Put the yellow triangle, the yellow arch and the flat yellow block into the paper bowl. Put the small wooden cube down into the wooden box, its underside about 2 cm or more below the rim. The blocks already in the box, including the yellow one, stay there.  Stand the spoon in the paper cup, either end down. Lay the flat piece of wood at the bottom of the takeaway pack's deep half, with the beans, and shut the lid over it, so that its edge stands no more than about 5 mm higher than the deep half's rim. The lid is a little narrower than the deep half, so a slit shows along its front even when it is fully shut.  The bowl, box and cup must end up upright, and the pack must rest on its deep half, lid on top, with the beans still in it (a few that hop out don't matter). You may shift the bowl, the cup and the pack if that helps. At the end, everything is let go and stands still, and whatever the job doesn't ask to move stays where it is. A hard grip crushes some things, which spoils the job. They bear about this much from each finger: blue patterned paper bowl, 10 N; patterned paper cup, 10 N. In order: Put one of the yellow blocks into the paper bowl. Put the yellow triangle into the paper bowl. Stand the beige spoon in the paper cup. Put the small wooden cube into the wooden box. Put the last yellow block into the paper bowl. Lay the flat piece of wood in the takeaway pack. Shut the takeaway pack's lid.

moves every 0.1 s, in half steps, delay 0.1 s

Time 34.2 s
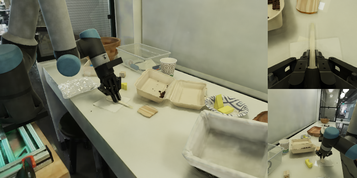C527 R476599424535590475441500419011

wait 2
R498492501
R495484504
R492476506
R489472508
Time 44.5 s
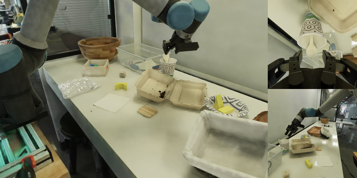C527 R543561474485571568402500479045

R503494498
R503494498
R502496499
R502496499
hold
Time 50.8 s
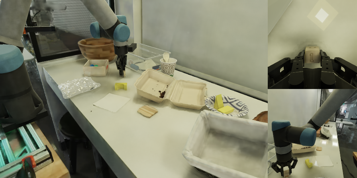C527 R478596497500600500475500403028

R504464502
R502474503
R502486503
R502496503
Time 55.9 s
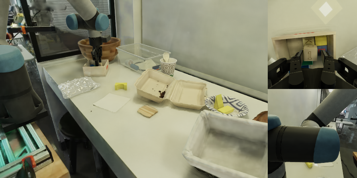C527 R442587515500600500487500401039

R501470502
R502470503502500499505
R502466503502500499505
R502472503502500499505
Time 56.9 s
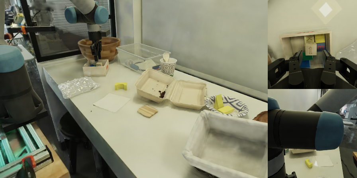C527 R442580515501600500487500401044

hold
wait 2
R513502490
R547510460
R590518416500496500500
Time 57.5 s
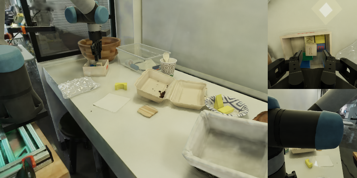C527 R443580514501600501487501401044

R621528371500494500500
R631532338500492500500
R623534320500494500500
R603532317500492500500
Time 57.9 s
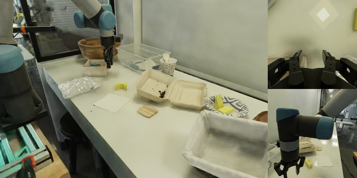C527 R465584491501600501491501400044

R577530331500494500500
R549524361498494501500
R526516411
R507508460
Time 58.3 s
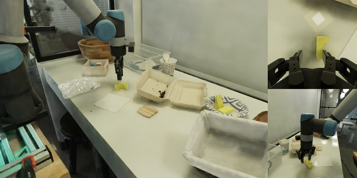C527 R478589462501600500494500400044

R500504490
R496502498
R496502498
R496502498
R496502498
hold
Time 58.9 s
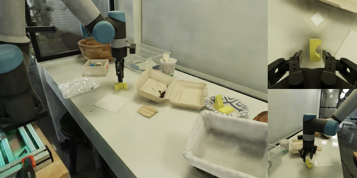C527 R479589459501600500495500400044

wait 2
R500510500
R502520499
R500524500
R499522498
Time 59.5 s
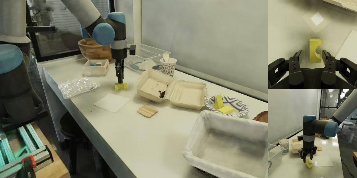C527 R479591459501600500495500400044

R499520498
R499522498
R500518500
R497516500
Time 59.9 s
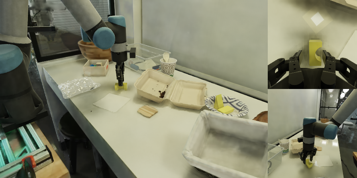C527 R479595459501600500495500400044

R497514500
R497512500
R500504500
R500498500
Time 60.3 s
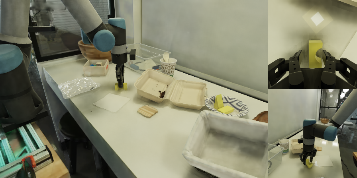C527 R479596459501600500495500400044

R500498500500500500460
R500500500500500500460
R501500502500500500460
R501500502500500500474
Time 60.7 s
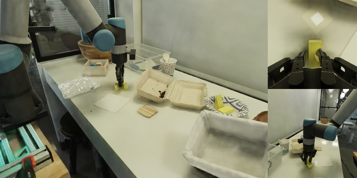C527 R479596459501600500495500400021

R501500502500500500488
R500500500500500500488
R500500500500500500488
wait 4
R500492500
R500484500
R500474500
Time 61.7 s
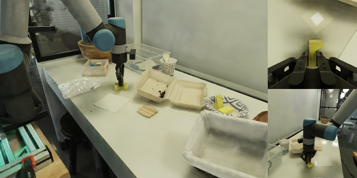C527 R479595459501600500495500400014

R503470500
R503478500
R503490500
hold
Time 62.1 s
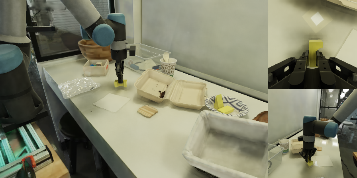C527 R479592459501600500495500400014

hold
R524476499500498500490
R574424495500492500490
R613374488500486500490
R601376485502488499490
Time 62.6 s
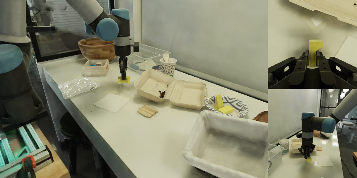C527 R486584459500600500498500400014

R553430491502494499490
R515478496
hold
hold
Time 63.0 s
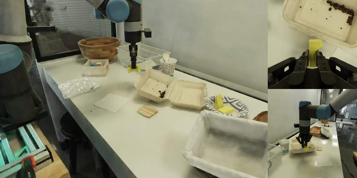C527 R496572457501600501502501400014

hold
R513498498500498500490
R544496489500494500490
R589496479500488500490
R633496461500484500490
R667500443500478500490
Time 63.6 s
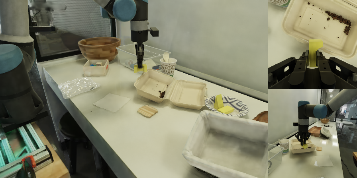C527 R506571455501600501507501400014

R692506420498476501490
R703512397498472501490
R706520375498472501490
R697528356500470500490
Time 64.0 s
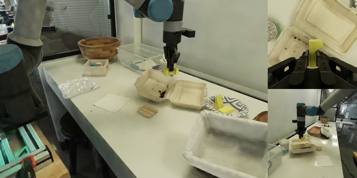C527 R541571439501600500522500402014

R683534344500472500490
R658540341501472502490
R631540348500476503490
R604538365498480501490
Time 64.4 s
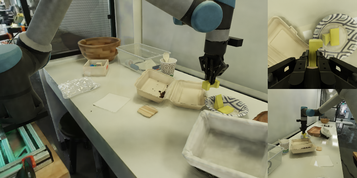C527 R574576412501600501539500408013

R573532394498486501490
R542524432500490500490
R516514471
R502508493
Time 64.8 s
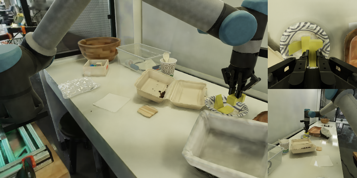C527 R586581394501600500547500412013

R500506500
R498506501
R498506501
R500504500
R500504500
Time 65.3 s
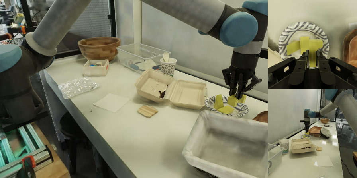C527 R587581393501600500548500412013

hold
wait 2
R500512500
R498524501
R498528501
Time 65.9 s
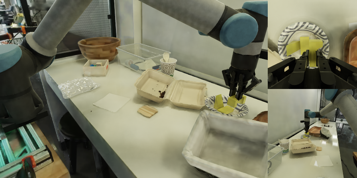C527 R587583393501600500548500412013

R498528501
R498530501
R500530497
R501528494
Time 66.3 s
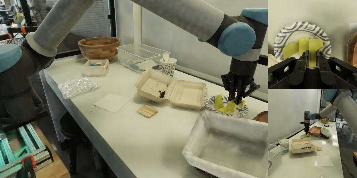C527 R587587393501600500548500412013

R506516485
R511508477
R513502473
R509502481
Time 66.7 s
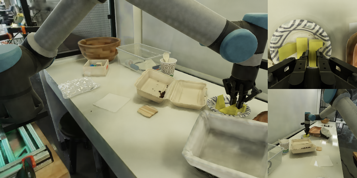C527 R588590391501600500548500412013

R504500489
R504498492
R500498500
R496500508
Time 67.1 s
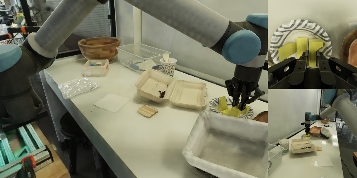C527 R589590389501600500548500412013

R494500509
R498496504500500500514
R500494500500500500511
R501494502500500500511
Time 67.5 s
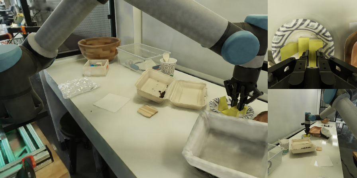C527 R588591390501600501548500412017

R501494502
R501494502
hold
hold
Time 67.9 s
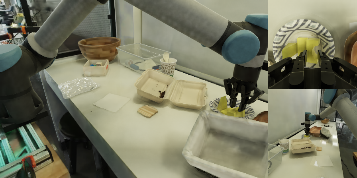C527 R588590390501600501548500412024

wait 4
R500488500
R500476500
R500466500
R502466499500500500540
R502464499500500500540
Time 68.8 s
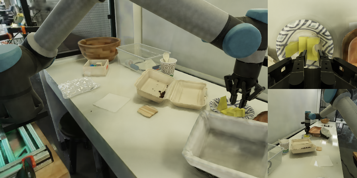C527 R588586390500600501548500412025

R502476499500500500540
R502488499499500498539
R502498499500500497527
R502498499502500499514
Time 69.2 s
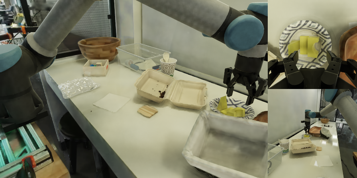C527 R588583390501600500548500412068

hold
hold
R500504497
R500504497
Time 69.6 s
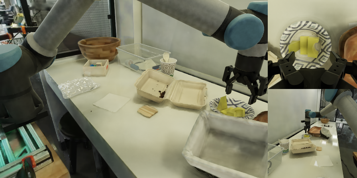C527 R588582390501600501548501412076

R500504500
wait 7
R492498499500504500500
R466496501501518504500
R432490503504536509500
R400484507507552512500
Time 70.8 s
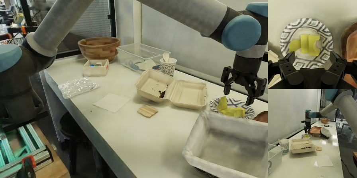C527 R585583390499600502542502409076

R379482508508560514500
R371482511506562515500
R377484512506558515500
R397486512505548514500
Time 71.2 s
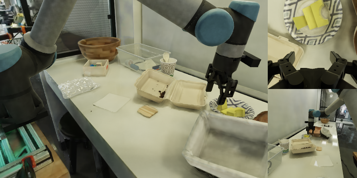C527 R564581392491599508506509401076

R430490507502532509500
R468492504501516504500
R490494500
R497496500
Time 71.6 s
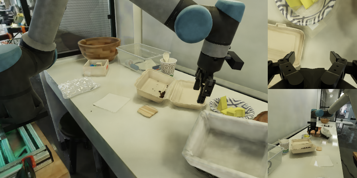C527 R552580394488599512487510401076

R499496498
R499496498
hold
hold
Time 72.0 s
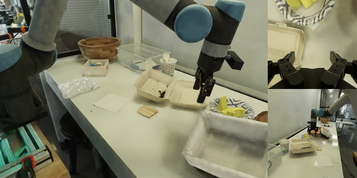C527 R552579393488599512487510401076

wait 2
R490504503498504501500
R460516507499518506500
R421532514501536512500
R385544520503552518500
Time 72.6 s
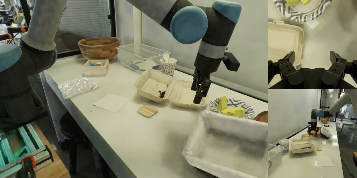C527 R548581394486598512480509403076

R363548527503560520500
R354548531501562522500
R361542534499556523500
R384534529499546518500
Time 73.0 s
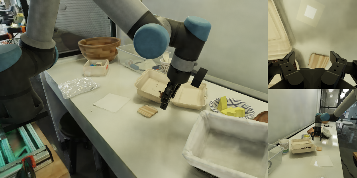C527 R523590399479596520445505417076

R425520520500530513500
R467508509501514504500
R494502502
hold
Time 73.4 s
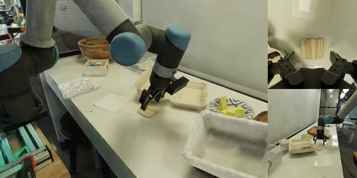C527 R510593402476594523431501428076

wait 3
R498510504
R496520505
R495524506
R495524506
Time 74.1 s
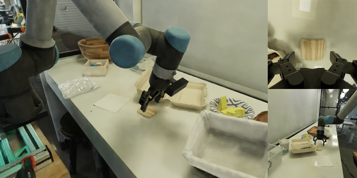C527 R510595403477594524431501428076

R493522508
R493520508
R495518506
R496512505
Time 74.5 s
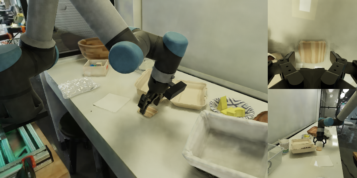C527 R509598403477594524431501428076

R495512504
R495512504
R498510504
R498506504
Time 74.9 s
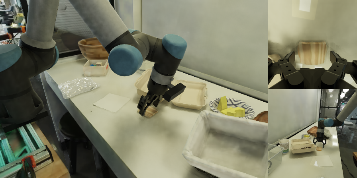C527 R509600404477594524431501428076

R498500504
hold
R500500503500502500476
R501500502500502500476
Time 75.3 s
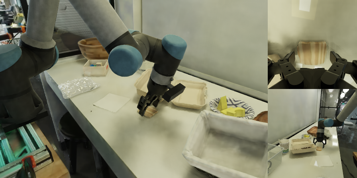C527 R509600404476594524431501428076

R501500502500500500477
R500500500500500500491
R500498500500500500492
R500498500500500500492
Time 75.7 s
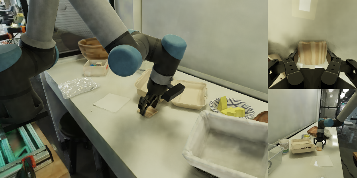C527 R509600404477594524430501428061

hold
hold
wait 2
R503492498
R506484495
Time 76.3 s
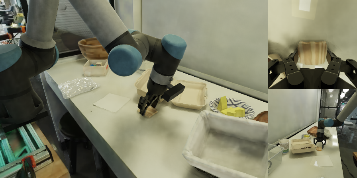C527 R508600404476594524430501428061

R510476493
R508472491
R507480492
R504490495
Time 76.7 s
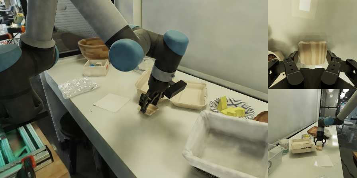C527 R509596403476594524430501428061

R503498498
R503498498
R503498498
R503498498
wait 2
R507464502
R512394513500496500490
R511364519
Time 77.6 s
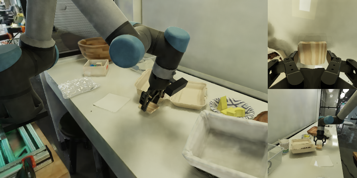C527 R510592403476594524431501428061

R506410515
R500474507
hold
hold
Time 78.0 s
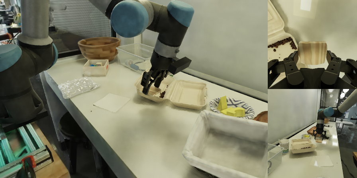C527 R511577405476594523432501427061

hold
R512506526500496500490
R541522592500486500490
R568544679500472500490
R569564745500464500490
R544568751500466500490
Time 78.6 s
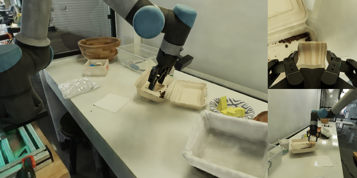C527 R519582426474594521440501420061

R518554689500476500490
R503528592500488500490
R501508524
hold
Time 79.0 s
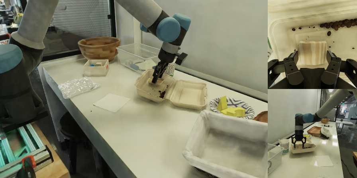C527 R523590455471594517452501412061

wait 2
R500514500
R500526500
R499532498
R497530500
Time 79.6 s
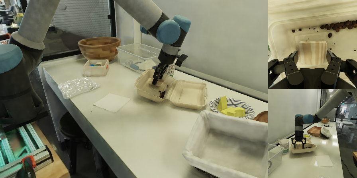C527 R523592455472594517452501412061

R496530498
R496530498
R496522498
R496516498
